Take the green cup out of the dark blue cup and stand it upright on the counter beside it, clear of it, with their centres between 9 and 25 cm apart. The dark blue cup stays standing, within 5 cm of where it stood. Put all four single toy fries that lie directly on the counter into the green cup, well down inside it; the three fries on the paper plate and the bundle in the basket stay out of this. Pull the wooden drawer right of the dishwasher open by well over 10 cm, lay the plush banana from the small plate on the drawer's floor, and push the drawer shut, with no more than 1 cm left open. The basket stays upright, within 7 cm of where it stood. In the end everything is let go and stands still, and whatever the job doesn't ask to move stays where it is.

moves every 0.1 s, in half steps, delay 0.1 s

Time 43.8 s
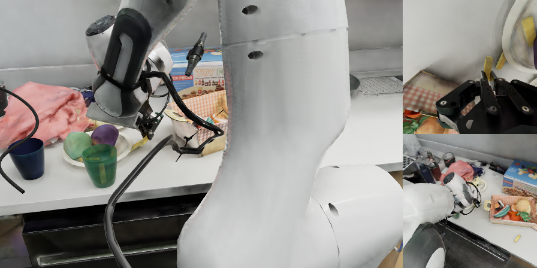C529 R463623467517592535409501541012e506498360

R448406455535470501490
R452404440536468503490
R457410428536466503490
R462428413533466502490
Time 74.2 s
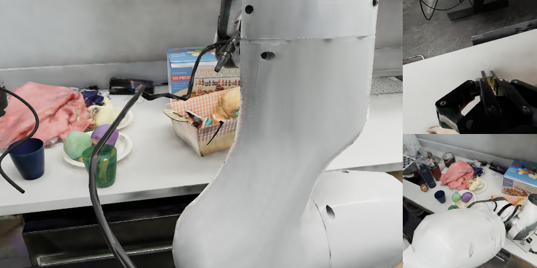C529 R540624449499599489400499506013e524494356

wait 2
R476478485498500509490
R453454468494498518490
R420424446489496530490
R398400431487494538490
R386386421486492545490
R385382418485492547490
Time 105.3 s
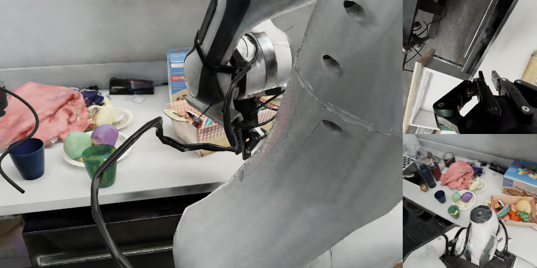C529 R522612429509598515439494579024e531486319

R448440521502488483500
R446444524502488483505
R441446529504486483505
R429444536503482481500
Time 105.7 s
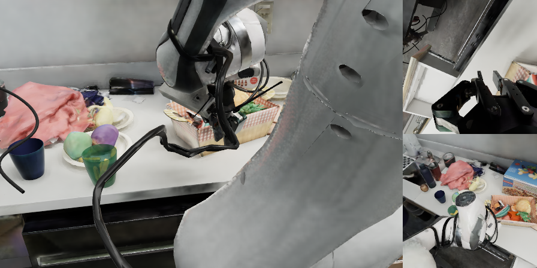C529 R511605431515597517431497573029e529486319

R444454531504486483500
R439458536504486483505
R436460541503486481505
R425456548503482479500
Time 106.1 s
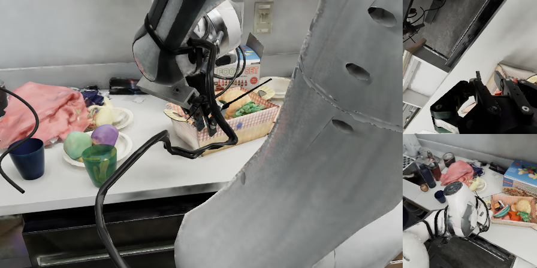C529 R502601435519596521425501566034e527486321

R442462539503488481500
R437464545501488487504
R434468549498486492500
R425466556497484497500
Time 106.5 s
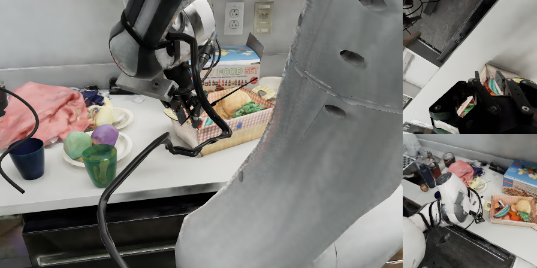C529 R492598440522595523420504560038e524486326

R439470544497486497500
R433474546496484499505
R428476549494482500505
R417476556494480500500
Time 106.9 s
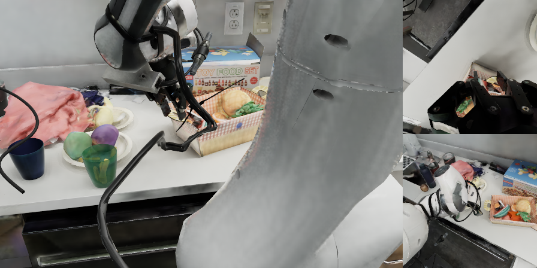C529 R483597446520595524416504554043e520486332

R435478545494484500500
R432484548494484500505
R429488553494482500505
R420490559494480500500
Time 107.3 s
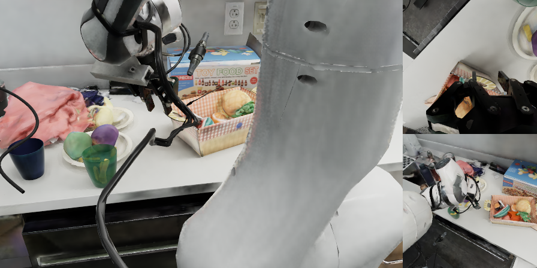C529 R474597452517596524412504546048e516488339

R434488548494484500500
R433492552494484500505
R430496557494482500505
R423498563494480500500
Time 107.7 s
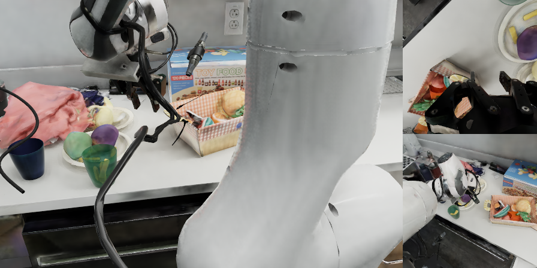C529 R465599459513596523408503539053e512491347

R436494549494484500500
R433496552494484500505
R430496557494482500505
R421496563494478501500
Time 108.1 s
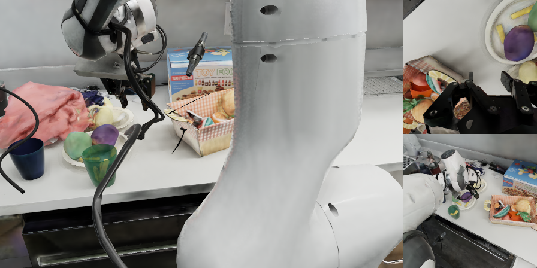C529 R456602466510597522405503531058e507495355

R436492551496484499500
R433494554496484499505
R430496557494482500505
R422494561494480501500
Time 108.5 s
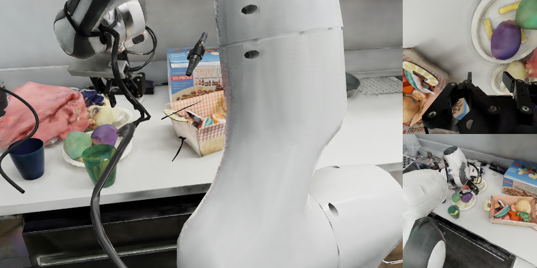C529 R448605473507598520403502524063e503501363

R435490553496484501500
R440490550496484501500
R449488544496486501500
R452484539496488501500
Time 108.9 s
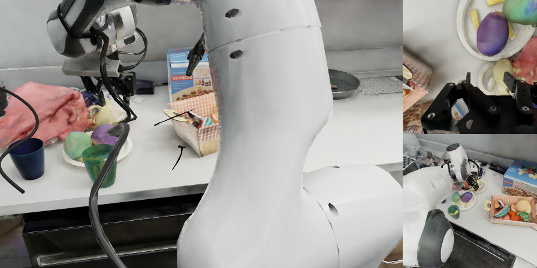C529 R440607480504598519401501516065e499507370

R457482533496488499500
R462480528496490499500
R465480523498492499500
R468478520498492500500
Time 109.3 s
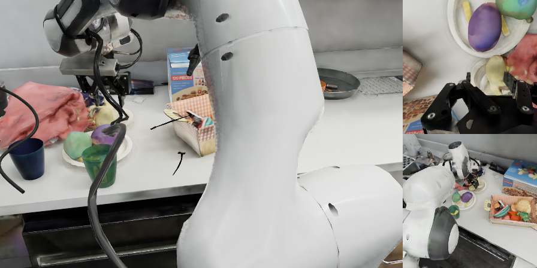C529 R436609484503598518401501512065e497512374

R471478517498492500500
R473476515498492499500
R473476515498492499500
R476474510498494499500
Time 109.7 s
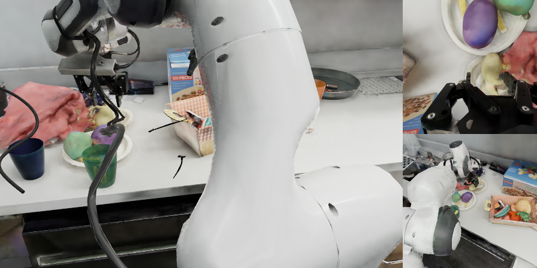C529 R433610487502598517400500510065e496515376

R479474507
R484472504
R488472501
R487470499
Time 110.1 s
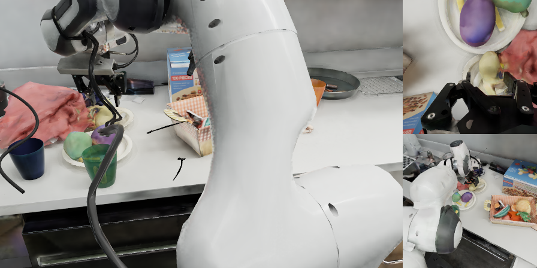C529 R432610488501599517400500509065e495517378

R489470499
R489474499
R491482498
R495492497
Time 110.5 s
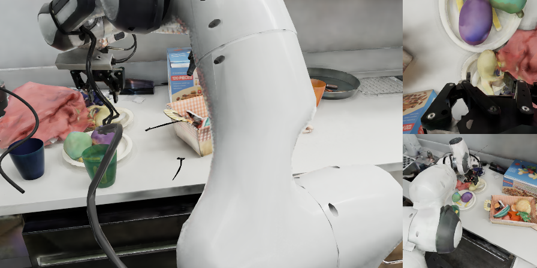C529 R431607488501599516400500508065e495517378

hold
hold
R502504500
R504504501
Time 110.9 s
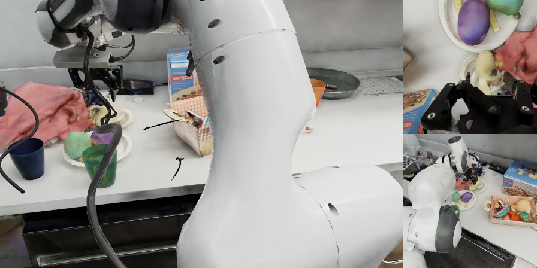C529 R430607488502599516400500507065e494517378

R504502501
R504502501
hold
hold
hold
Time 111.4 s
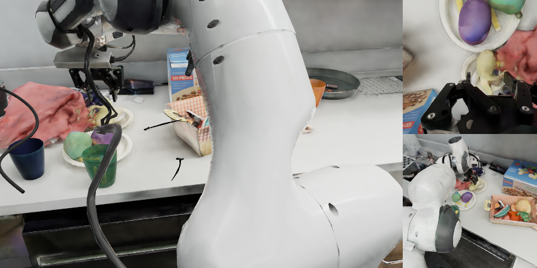C529 R430607488502599516400501507065e494518378

hold
R498530499500498502505
R495560497502498501505
R496558499
R494574501502496501500
R494580501
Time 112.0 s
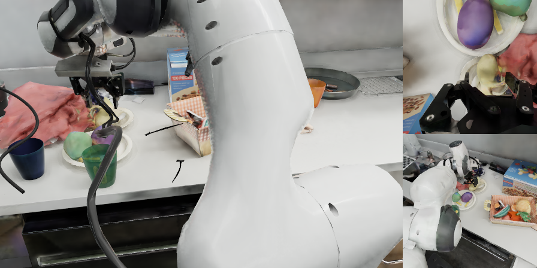C529 R430613487502599515400501506071e493519378

R493568504
R495552505
R496534507
R498514507
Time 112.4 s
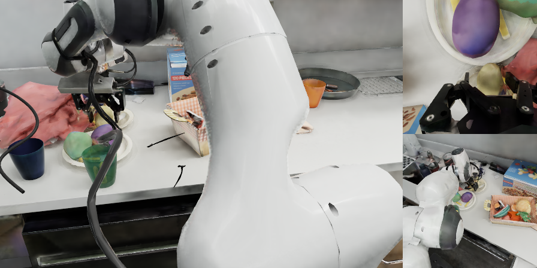C529 R430624486502599514400501506071e492522380

R498504507506498500500
R500500506506498500460
R500498506506498500460
R501500506504498501460
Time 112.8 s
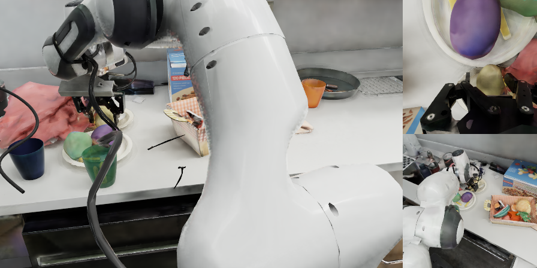C529 R429625487501599515400500505063e492523381

R501500504504498501464
R503500503504498499474
R502500501504498499482
R504498499502500500481
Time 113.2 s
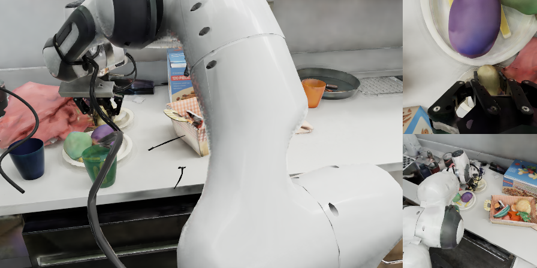C529 R429625487501599517400500505040e492523381

R503498497500500500481
R503496497
R503496497
R503496497
R503496497
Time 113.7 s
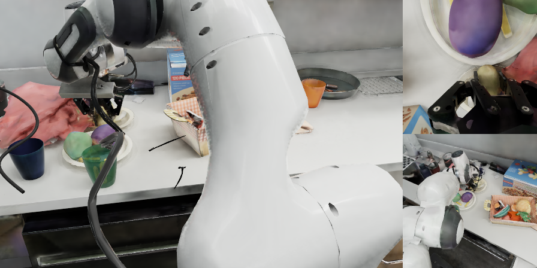C529 R429625487501598517400500504040e492523381

R500470494
R500444492
R499416486
R499400480
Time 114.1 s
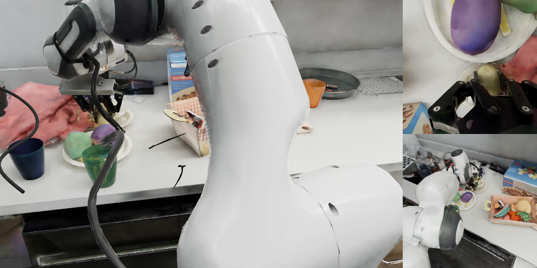C529 R429621488501598518400500504040e493521380

R500422477
R501454479
R500486482
R499504486494500500490
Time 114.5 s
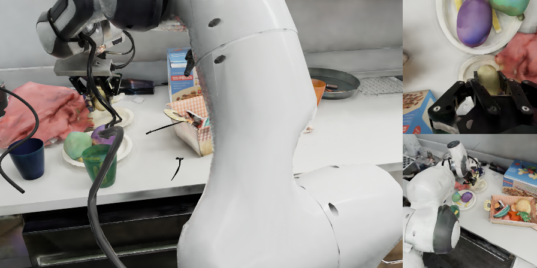C529 R430609487501598520400500504040e494516376

R497510488494500500490
R494504493
R493500498
R494498501
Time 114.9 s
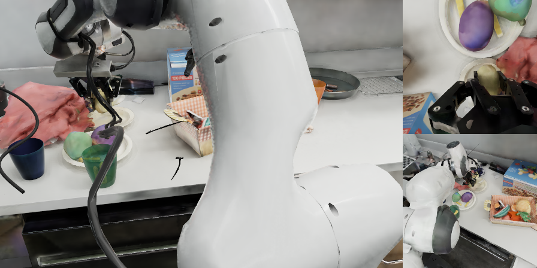C529 R430611485502598518400501504040e494516376

R495498505
R496498507
R496498507
R498498507
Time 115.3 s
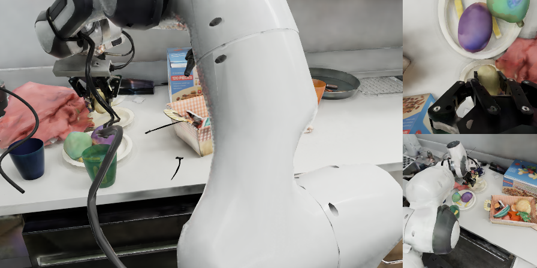C529 R430610485501599517400500505040e494516376

R497502505
R497504505
R499504502
R499504502
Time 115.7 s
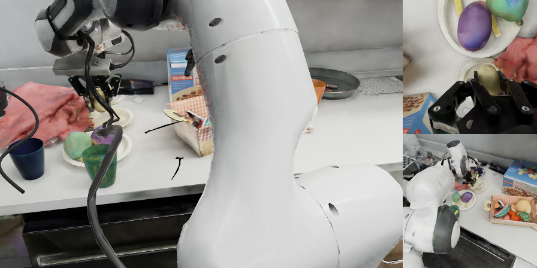C529 R429610485501599517400500504040e494516376

hold
hold
hold
hold
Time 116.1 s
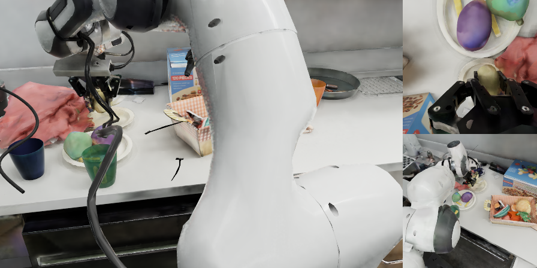C529 R429610485501599517400500504040e494516376

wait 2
R526486487502504501490
R550472477505506503490
R557468471507508502490
R571456462510508506490
R581452451510510506490
R589450443512512507490
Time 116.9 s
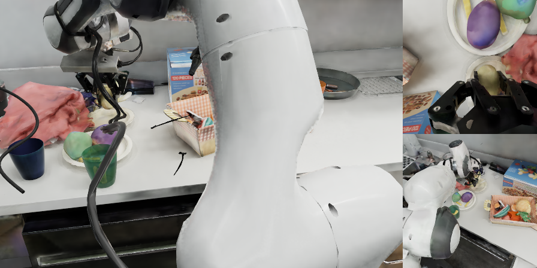C529 R436607485500598518400499507040e498512374

R572462449510510506490
R575462444510510506490
R577462444512512505490
R585458444512512507490
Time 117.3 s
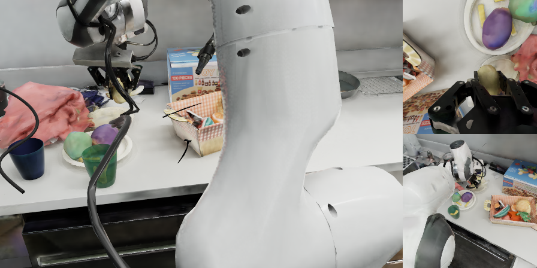C529 R445601481499598521401497510040e504503366

R570466451510510506490
R574464449510512508490
R576462448512512507490
R585460444512512507490
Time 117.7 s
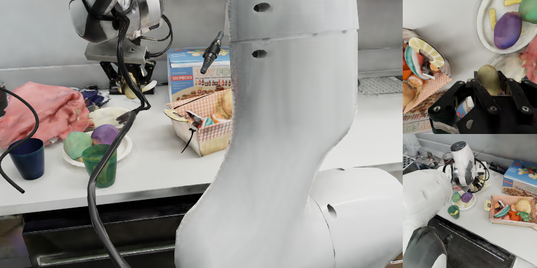C529 R455595476498597524401495514040e509497358

R568468452512510507490
R571468447512510507490
R577470444512510507490
R586470439513510509490
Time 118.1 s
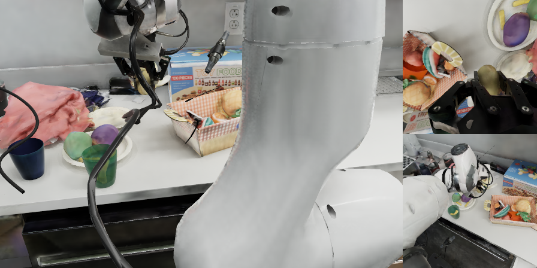C529 R464591472498596528402492518040e514492350

R570476450512508507490
R573478445512508507490
R576482440512508507490
R585484435513510509490
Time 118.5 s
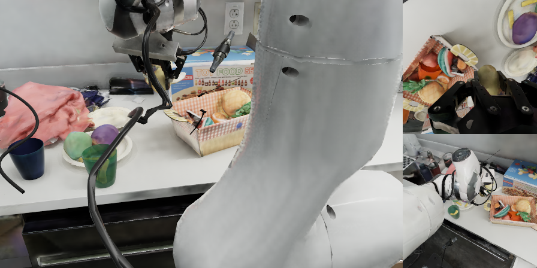C529 R474587467497595532403490522040e518488341

R569488446512508507490
R572492441512508507490
R573496436512508507490
R581500430513508509490
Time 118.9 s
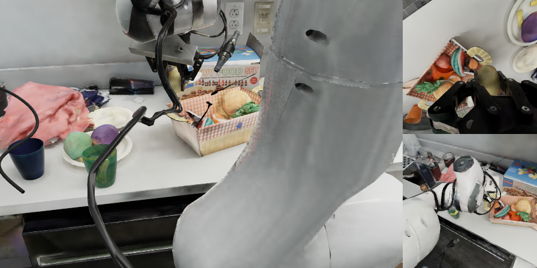C529 R484585462496594535404487526040e522486332

R564500443512506507490
R567506438505510511490
R566510434500514515490
R576514432496518517490
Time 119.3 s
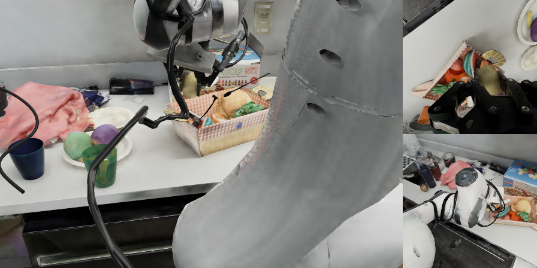C529 R495586454495593536407483531040e525486323

R560512444497514513490
R561516439495516512490
R562522433493516514490
R570530425491518515490
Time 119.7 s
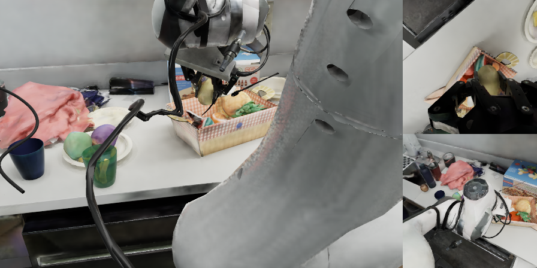C529 R503588449492594534410479538040e528486318

R556524436493514512490
R556528435493514512490
R555532431491516513490
R562538425491518515490
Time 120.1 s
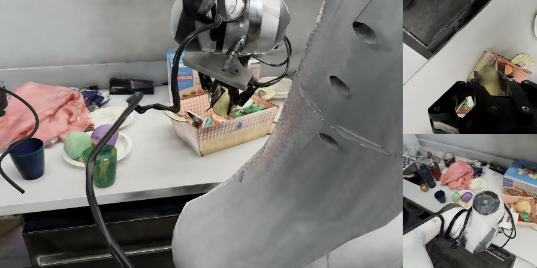C529 R512592443490595530415476546040e530486314

R550530438493514512490
R550534436493512512490
R549538432493514512490
R554546427491516515490
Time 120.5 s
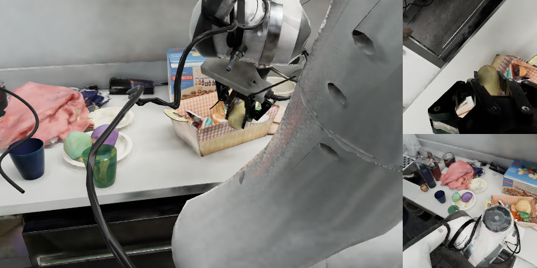C529 R520597436487596526420474554040e532486311

R542536438495512512490
R542538438495512512490
R544540435493514514490
R550548430491516515490
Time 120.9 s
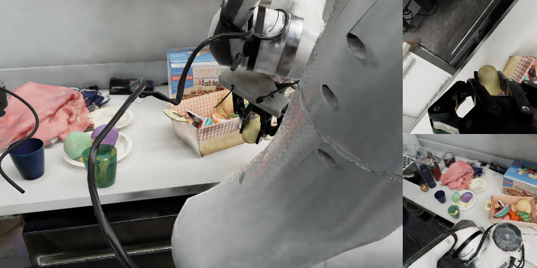C529 R528603429484596523425473560040e534487309

R539538441495514512490
R541538440495514512490
R540542438493514514490
R548548430491516515490
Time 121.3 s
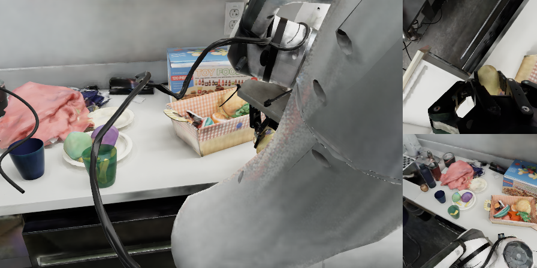C529 R536609423481596520430472566040e535487308

R537538441495512512490
R540542445493514512490
R540546445493516512490
R551556440489518515490
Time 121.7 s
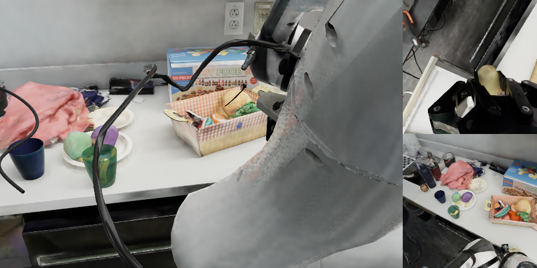C529 R543614416477596518436471572040e536487308

R539548451492514510490
R546554460491510506490
R549560467493508504490
R561568470492508502490
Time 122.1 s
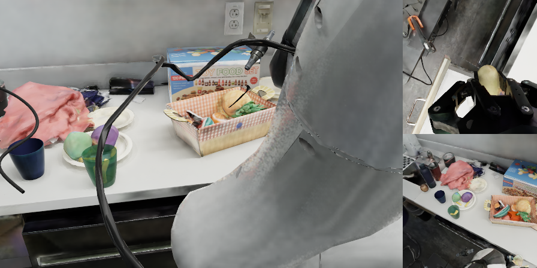C529 R550620410473595516443471577040e537487310

R575574485495502489490
R583576502499496478490
R581578513500490469490
R579580519500488467490
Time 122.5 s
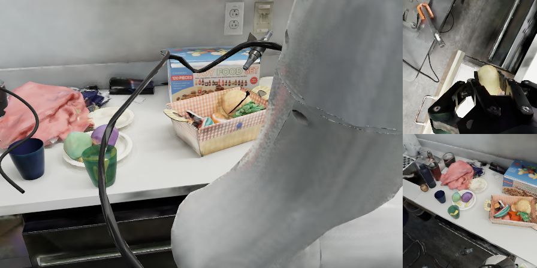C529 R560628408476596515442473577040e538487320

R582582525500488465490
R587580528500486465490
R570562517499490471490
R572562517499490469490
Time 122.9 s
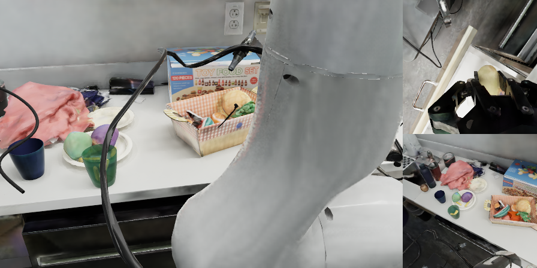C529 R569637412487598516434479572039e535488337

R575564520500490467490
R582568525501488463490
R569556512497492470490
R558568510488486478490
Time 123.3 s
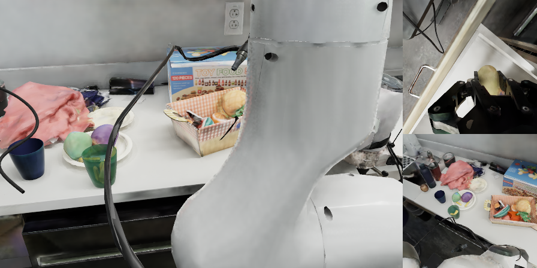C529 R577645417498598518427486568039e531493353

R546568511486482485490
R540560513488482486490
R527558510485484491490
R516552506486484495490
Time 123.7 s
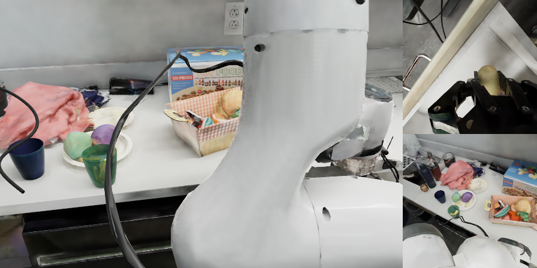C529 R580654420503599513421495561039e530499365

R509544504485486498490
R507536502487486499490
R508528500489490499490
R508524498489492499490
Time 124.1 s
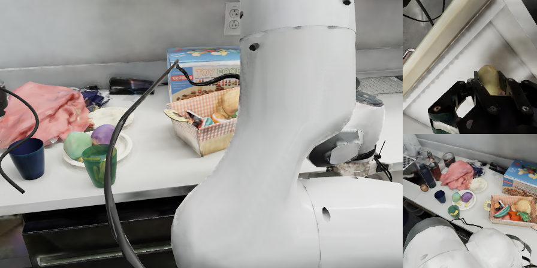C529 R580660422501600507416497554039e530505373

R509518494491494498490
R510516491493496498490
R512516491
R512516489
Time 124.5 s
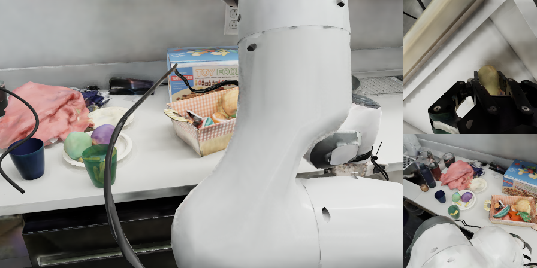C529 R579663423500600504414498551039e529507376

R512512489
R514508488
R516504488
R516502488
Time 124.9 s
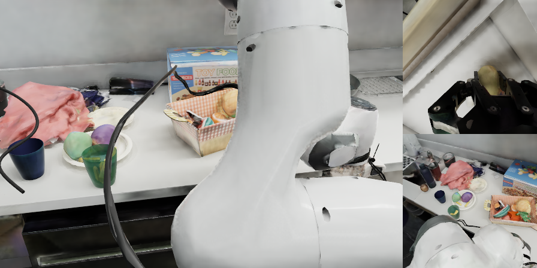C529 R579665423500600503414499551039e529509377

R516500488
R515500486
R515500486
R514500488
R508500490
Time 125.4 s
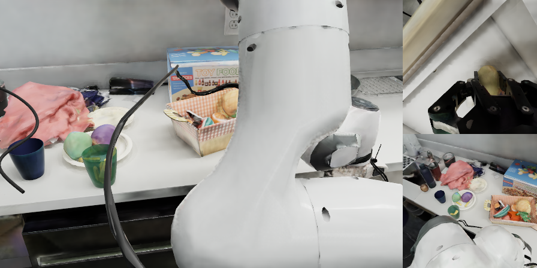C529 R580665423500600503414499551039e530509377

R504500493
R500500494
R499500496
R497500497
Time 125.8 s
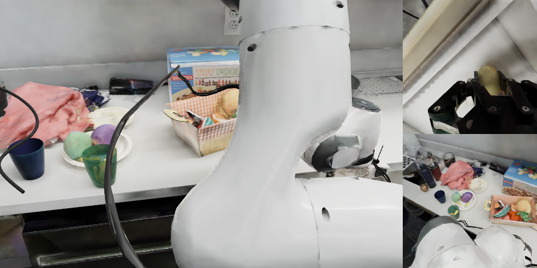C529 R581665422501600503414500551039e530509377

R496500499
R496500499
hold
hold
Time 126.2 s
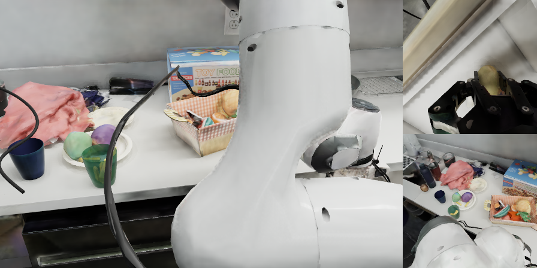C529 R581665421502600502414500551039e530509377

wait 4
R498498500500502500519
R499498502500502500519
R500498502500502500519
R500496502502502500511
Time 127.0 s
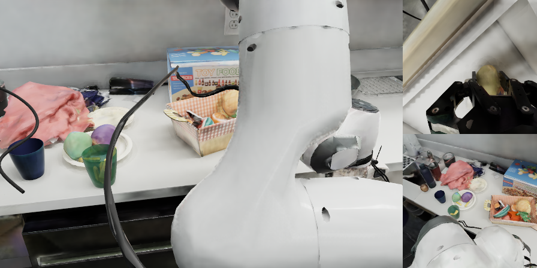C529 R581666421502600502414500551051e530509377

R503496503
R504496501
R502496501
R502496501
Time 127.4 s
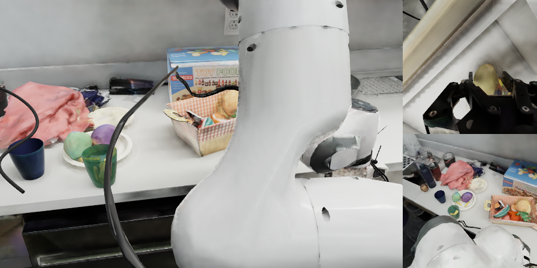C529 R581666421502600502414501551058e530509377

hold
hold
hold
hold
R495462497501496514500
